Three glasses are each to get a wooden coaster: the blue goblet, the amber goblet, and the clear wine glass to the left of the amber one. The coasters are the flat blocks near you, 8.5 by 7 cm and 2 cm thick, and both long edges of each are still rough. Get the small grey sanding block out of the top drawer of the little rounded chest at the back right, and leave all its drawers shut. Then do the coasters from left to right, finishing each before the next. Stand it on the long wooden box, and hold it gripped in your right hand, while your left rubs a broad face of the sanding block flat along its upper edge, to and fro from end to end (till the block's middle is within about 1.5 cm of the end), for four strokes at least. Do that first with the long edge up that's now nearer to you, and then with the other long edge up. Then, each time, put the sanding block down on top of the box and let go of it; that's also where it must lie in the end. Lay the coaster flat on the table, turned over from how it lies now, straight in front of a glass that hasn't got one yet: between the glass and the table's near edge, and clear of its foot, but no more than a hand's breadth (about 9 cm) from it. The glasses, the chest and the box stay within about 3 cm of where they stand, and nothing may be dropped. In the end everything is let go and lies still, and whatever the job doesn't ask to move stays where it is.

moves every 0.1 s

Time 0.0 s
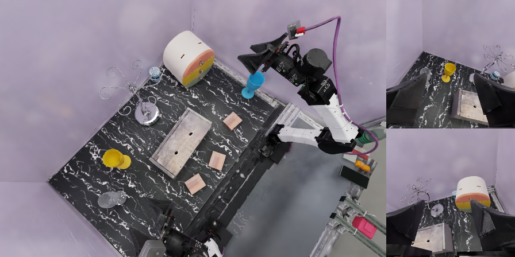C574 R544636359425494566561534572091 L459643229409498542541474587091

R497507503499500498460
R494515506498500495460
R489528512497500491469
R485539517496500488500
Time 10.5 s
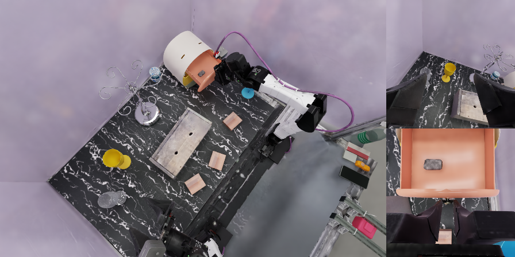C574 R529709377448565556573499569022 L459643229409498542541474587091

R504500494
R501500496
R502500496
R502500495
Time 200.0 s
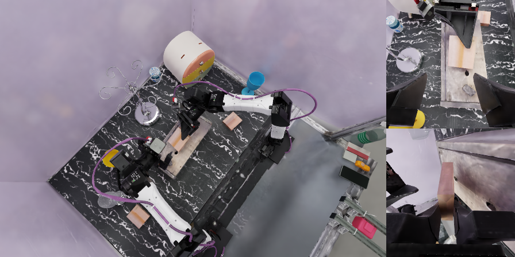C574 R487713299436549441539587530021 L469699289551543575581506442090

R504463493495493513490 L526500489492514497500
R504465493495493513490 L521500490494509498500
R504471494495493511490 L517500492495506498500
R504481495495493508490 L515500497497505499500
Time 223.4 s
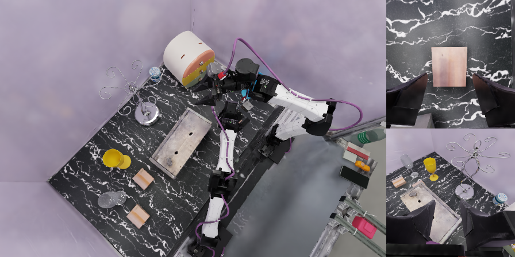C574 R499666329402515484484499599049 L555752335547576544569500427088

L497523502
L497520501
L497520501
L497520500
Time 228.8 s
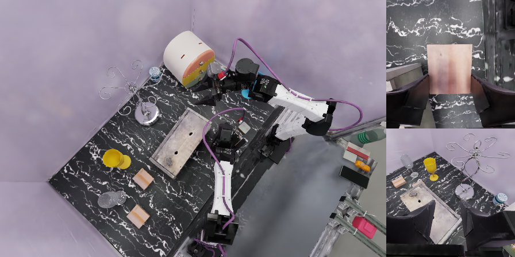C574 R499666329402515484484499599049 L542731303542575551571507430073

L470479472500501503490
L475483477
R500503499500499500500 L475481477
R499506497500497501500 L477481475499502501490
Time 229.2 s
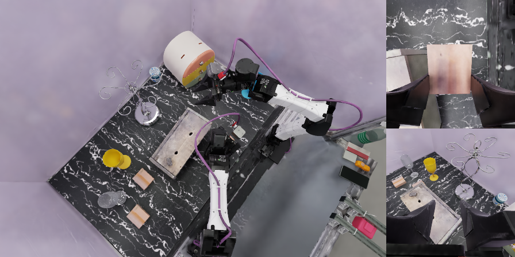C574 R499666329402515484484499599049 L534725298539575554573511432073

R499509496500495501500 L474481469498502501490
R499509496500496501500 L479484474498502501490
R499514492501492502500 L479482474498503501490
R499518489501488503500 L478483475498503501490
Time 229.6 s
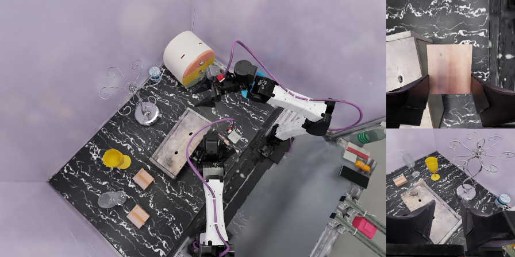C574 R499669328403514480480500598049 L525718291537575555573513433073

R498525485501485504500 L473482472498503501490
R499517488501487504500 L479484478
R499516487502486505500 L476482485500503500490
R498517487503484506500 L473483492500504500490
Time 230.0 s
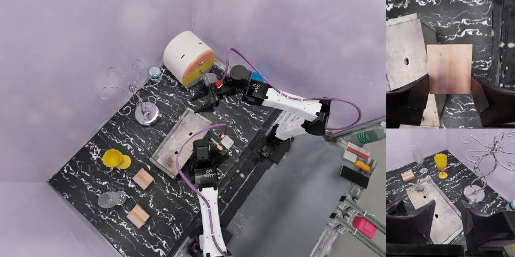C574 R498676323406512468468500595049 L516714285535576555573514434073

R499523485503483506500 L466483496499503500490
R498528484503482506500 L460483503500503500490
R499528484503482506500 L462489507499504500490
R499525484503481507500 L463496509498505499490
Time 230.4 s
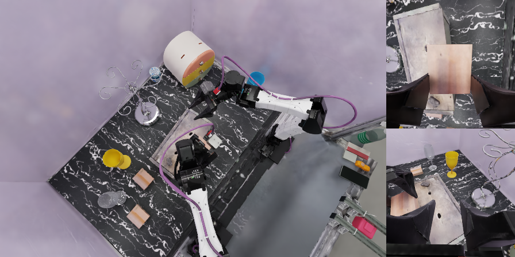C574 R497685319411510456456499590049 L504707286532574559574519436073

R501516488503485506500 L474501506497505499490
R501517487503484506500 L474498506497505499490
R502519486503484506500 L474496507498505499490
R502523485503483506500 L470494509499504498490
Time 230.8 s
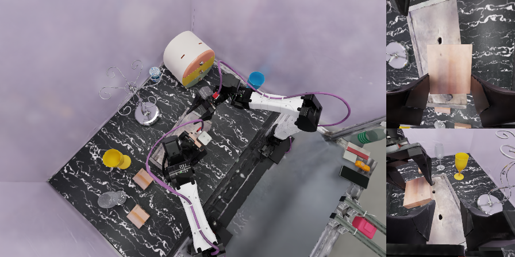C574 R496691315418506442442496581049 L492705289530575559574521435073

R502522489502487504500 L474498506498503498490
R502520489502487504500 L484502503497503497490
R503516489502487505500 L494503502497504497490
R503516488502487505500 L497502502498504496490
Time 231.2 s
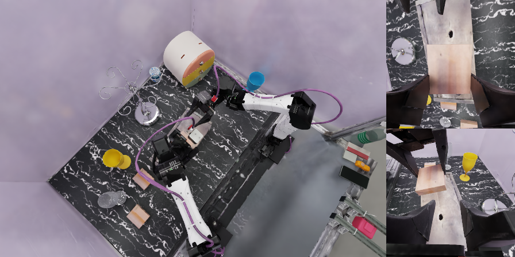C574 R495696313424504435435493576049 L486704290529576559573522436073

R503518488501488503500 L496502502498503496490
R504515489501490502500 L495503502498503496490
R504512490501492502500 L496503503498503496490
R504511491500493501500 L499504502498503496490
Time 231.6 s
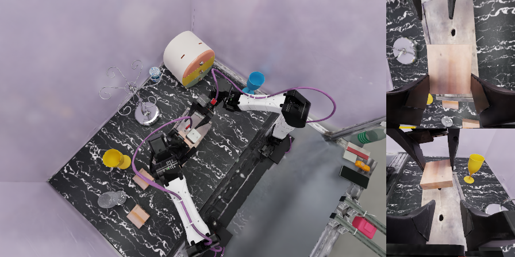C574 R495700311430502429429490569049 L484703290530575559573522435073

R503513492500493500500 L501505502498502496490
R503515492500493499500 L502504501498502496490
R503514493499494498500 L502504501498502496490
R504510494514495516500 L502504502498502496490
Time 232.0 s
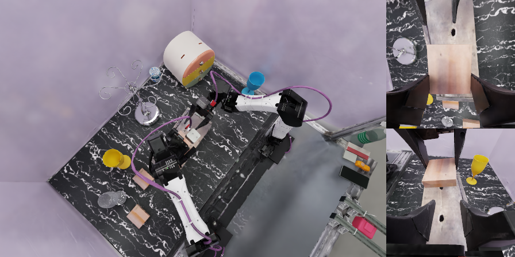C574 R495702309434501425425486565049 L483704290531576558573521434073

R504507496529496535500 L502504501498502496490
R504506497542497550500 L502503501499501497490
R503500497550498560500 L502501499
R503493498555498566500 L501499499
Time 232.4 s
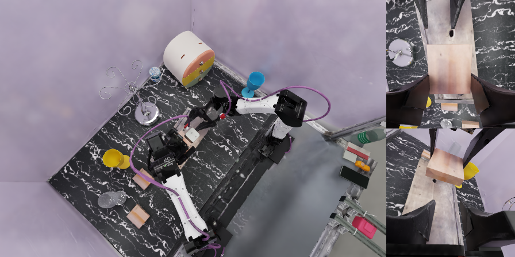C574 R495707308436502423438440550049 L484705291534575556572518433073

R503487498557498570500
R503487499557499571500
R503488500557499572500
R503491499542500553500
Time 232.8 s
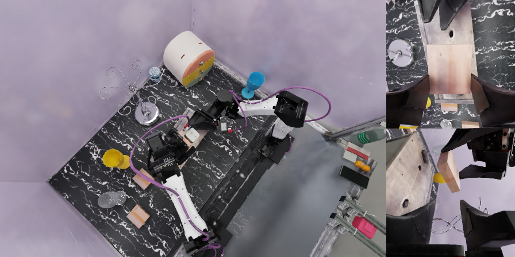C574 R496704308437501423492401506049 L484705291534575557572517433073

R501495499527500534500
R501500499514500516500
R501503499507500507500
R501506499503500502500
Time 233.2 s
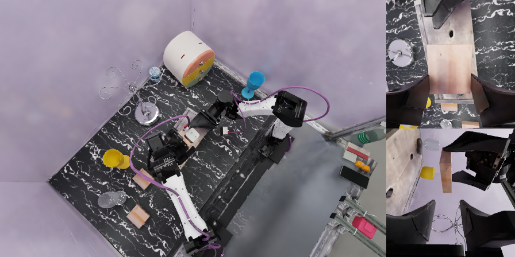C574 R496702307437500422515402488049 L484705291534575557572517433073

R501507500
R501507500
R500507500499500497500
R500505500499500497500
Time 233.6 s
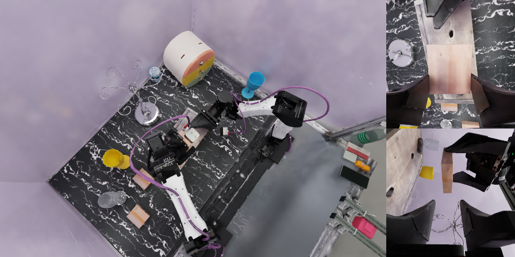C574 R496702307437500422516402487049 L484705291534575557572517433073

R500505500499500497500
R500504500499500497500
R500502500
hold
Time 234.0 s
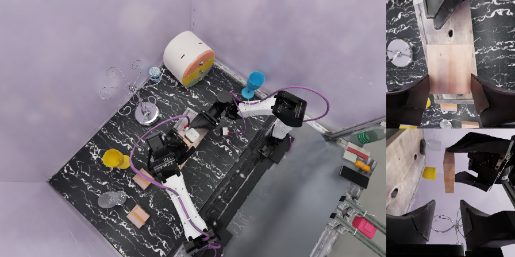C574 R496704307437501422513402488049 L484705291534575556572517433073

hold
R500498500
R500497500
R500497500
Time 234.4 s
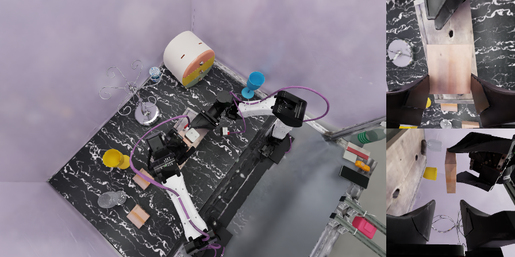C574 R496704307437501423512401488049 L484705291534575557572518433073

R500497500
R500497500
R500497500
R500497500
R500497500
R500497500
R500497500
R500497500
R498497497
R495497493
R488496485
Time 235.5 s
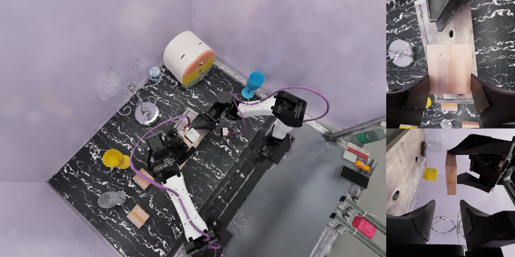C574 R496704306438501422513401488049 L484705291534575557572518433073

R483495481501501502500
R482495485501502502500
R482497489501504502500
R482502494500504500500
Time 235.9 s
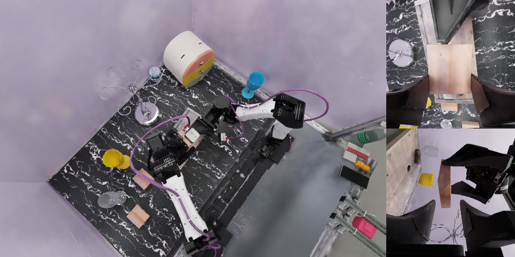C574 R493702299439501421515402487049 L484705291534575557572518433073

R483503495500504499500
R484502495500504499500
R485502497500504500500
R487502498500503500500
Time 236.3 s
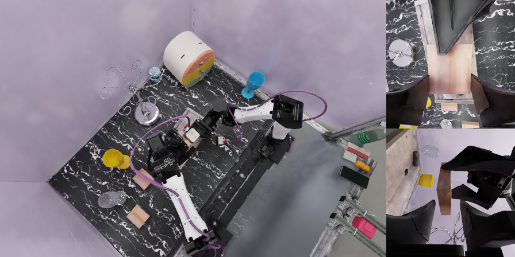C574 R490702296438501421515402487049 L484705291534575557572518433073

R487502499501503500500
R488501498
R488500498
R490501499
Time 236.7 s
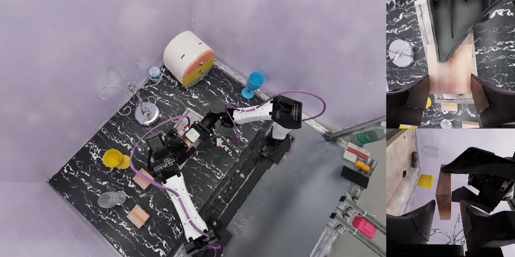C574 R489702294438501421515402486049 L484705291534575557572518433073

R491502502
R492503504
R493503504
R493502503
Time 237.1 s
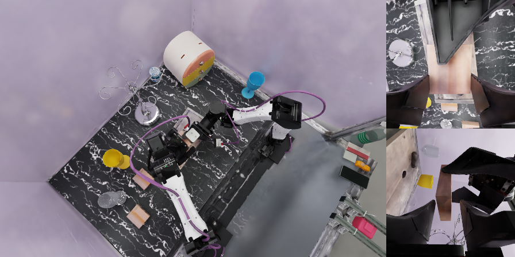C574 R488702294438502422515402486049 L484705291534575557572518433073

R493502503
R494502503
R496501502
hold
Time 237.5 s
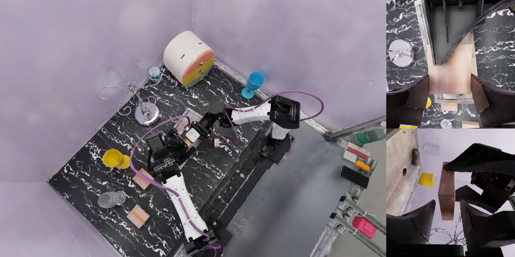C574 R487703294436502423514402486049 L484705291534575557572518433073

hold
hold
hold
hold
R501500499500500500460
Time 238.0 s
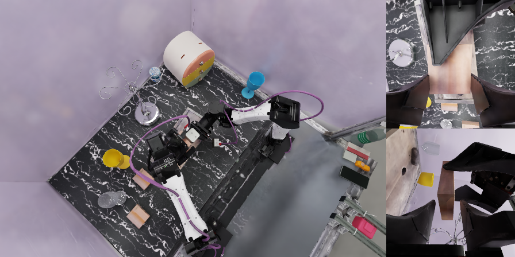C574 R486703295436502423514402486044 L484705291534575557572518433073

R501500499500500500460
R501500500500500500460
R501499499500500501479
R501499499500500501479
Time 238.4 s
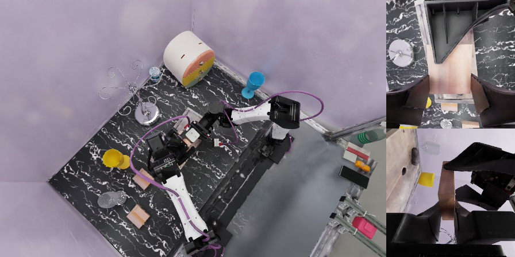C574 R486703295436502423514402486021 L484705291534575557572518433073

R501499499500500501479
L500501501500500500519
L500501501500500500519
L500500501500500500518
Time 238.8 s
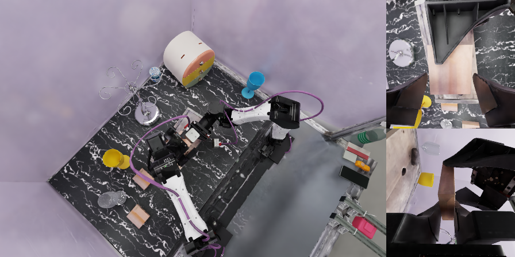C574 R486703294436502423515402486021 L484704291534575557572518433089

hold
hold
R501501502
R501502502
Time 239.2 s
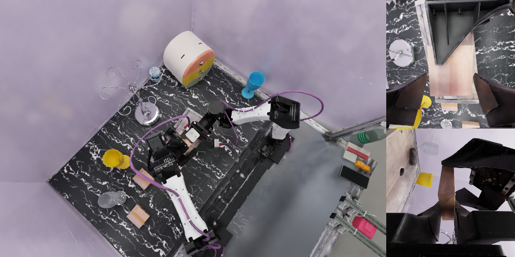C574 R486702294436501423516402486021 L484704291534575557572518433090

R501502501 L498495496
R501503501 L495489492
R501503501 L490479483501499500500
R500502502 L486470476502498499500
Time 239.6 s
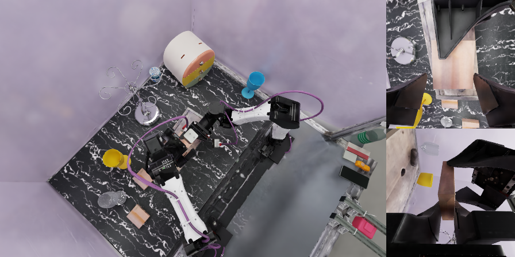C574 R487702294436501423516402486021 L481702289532575558574519435090

L489478477506494497500
L494486480511491494500
R501501500485499481490 L501495486516488492500
R501501499470499463490 L502497495520486491500
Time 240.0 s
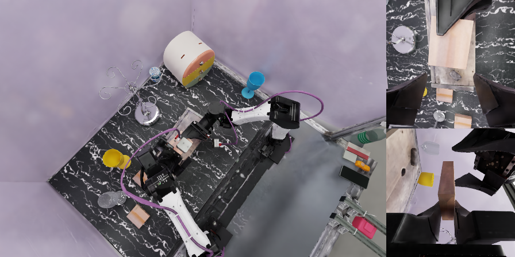C574 R486703294436501423514402487021 L478701281528572563580519442090

R501500499456499447490 L499498504523485491500
R501495499449500439490 L495498509524484491500
R501486499446500437490 L493497511525483491500
R502482497445500436490 L493495511525483492500
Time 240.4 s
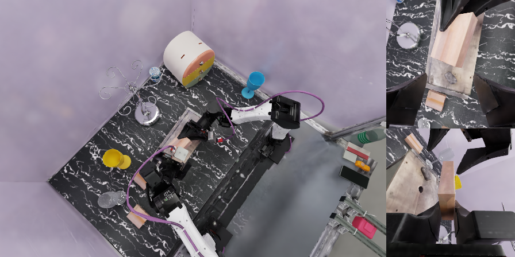C574 R485706295435503424457416533021 L477707278519558579591520463090

R504483498444500434490 L493493510526483492500
R505487498443500432490 L492492509526482493500
R506494498456501450490 L491491508526482493500
R505501499469502467490 L490491508526482493500
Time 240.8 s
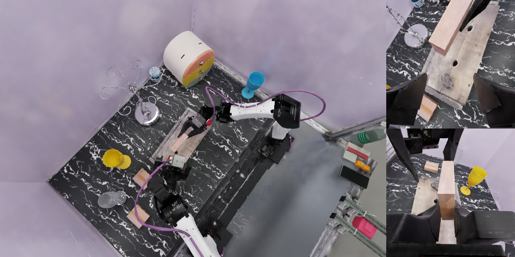C574 R486703295434501425427471563021 L477711277509541591597518483090

R505516503478508481490 L487491507526480494500
R504523508483512490490 L485490506525480494500
R502521509488512495490 L486486505520484496500
R498513512491513500490 L487483506519486498500
